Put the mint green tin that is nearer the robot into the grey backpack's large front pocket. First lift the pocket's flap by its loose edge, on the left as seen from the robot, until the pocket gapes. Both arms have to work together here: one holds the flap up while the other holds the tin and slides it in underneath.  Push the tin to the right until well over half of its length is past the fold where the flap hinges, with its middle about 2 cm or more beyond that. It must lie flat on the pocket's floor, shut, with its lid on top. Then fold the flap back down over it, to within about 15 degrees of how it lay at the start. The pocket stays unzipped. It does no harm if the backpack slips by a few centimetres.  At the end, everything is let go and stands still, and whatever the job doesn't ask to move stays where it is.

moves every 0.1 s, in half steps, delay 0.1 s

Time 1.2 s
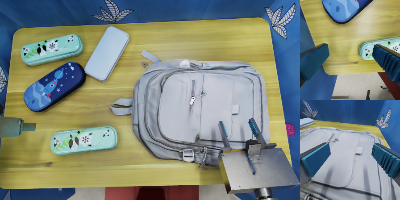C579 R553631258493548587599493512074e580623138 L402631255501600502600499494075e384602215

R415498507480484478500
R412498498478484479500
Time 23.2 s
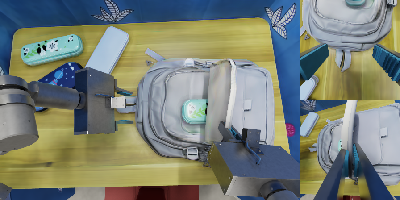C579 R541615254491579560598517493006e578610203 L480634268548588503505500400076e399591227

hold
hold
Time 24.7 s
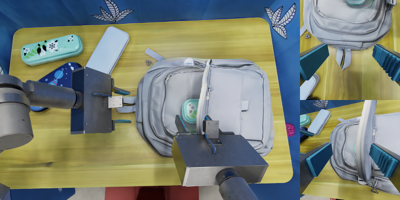C579 R518617258484579559598518503072e570606205 L479634268548587503505500400076e398591227

R448534502499490499500
R456542502500490500500
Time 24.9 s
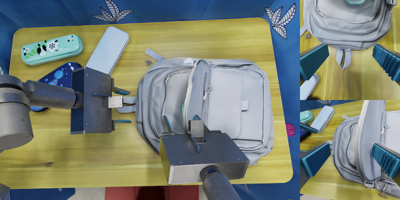C579 R514620259483579559598517505074e570606205 L479634268548587503505500400076e398591227

R466546501500490500500
R475548500500492500500e521506498
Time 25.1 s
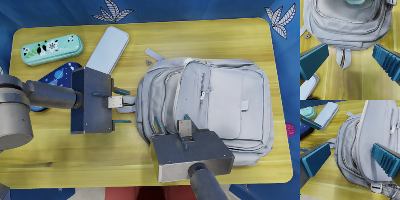C579 R508625259480579558598518510074e571607204 L479634268548587503505500400076e398591227

R482546499500494500500e524504501
R489542500500494497500
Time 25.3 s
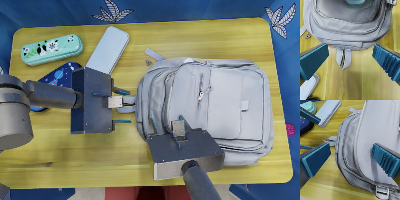C579 R506629259479579558598518512074e572608204 L479634268548587503505500400076e398591227

R494530500
R496522499500496500500
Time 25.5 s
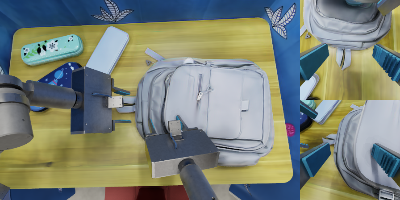C579 R505634259478579558598517514074e574609203 L479634268548587503505500400076e398591227

R499512499
R501506499
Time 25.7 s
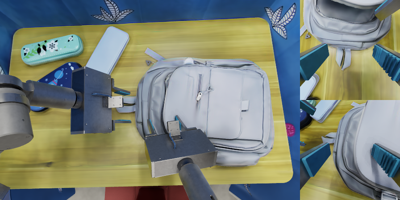C579 R505635259477579557597517515074e575609202 L479634268548587503505500400076e398591227

R510470493e503484520
R518434487e498474531
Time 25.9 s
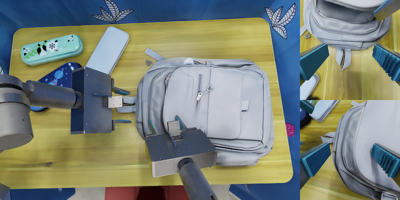C579 R505635258477579557597517515074e575609203 L479634268548587503505500400076e398591227

R518428487
R517436486
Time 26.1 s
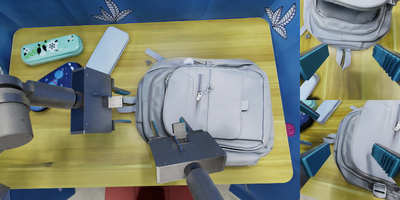C579 R508626256478579557597517515074e574605207 L479634268548587503505500400076e398591227

R513456490
R507474493
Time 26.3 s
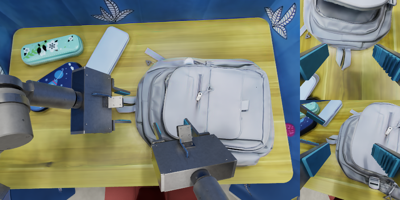C579 R509621255478579557597517515074e573604208 L479634268548587503505500400076e398591227

R503490497
Re507492510
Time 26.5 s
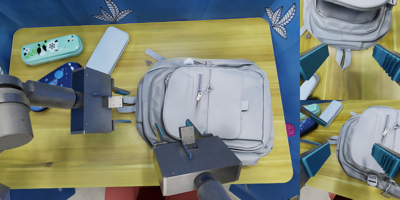C579 R510619255477579557597517515074e573603209 L479634268548587503505500400076e398591227

Re509492508
hold
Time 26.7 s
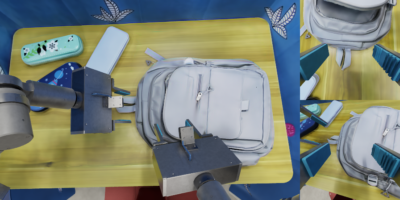C579 R510619255477579557597517515074e573602210 L479634268548587503505500400076e398591227

hold
hold
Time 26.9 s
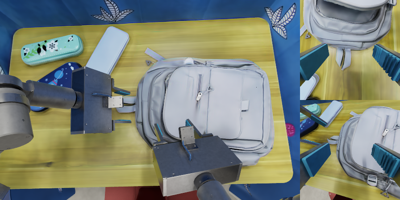C579 R510619255477579557597517515074e573602210 L479634268548587503505500400076e398591227

hold
hold
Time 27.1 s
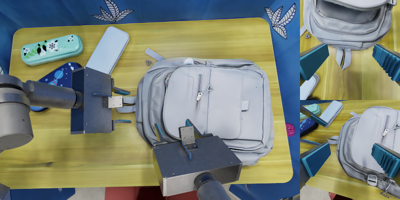C579 R510619255477579557597517515074e573602210 L479634268548587503505500400076e398591227

hold
hold
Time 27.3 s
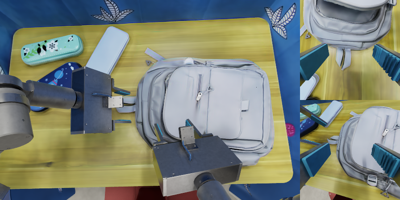C579 R510619255477579557597517515074e573602210 L479634268548587503505500400076e398591227

hold
hold
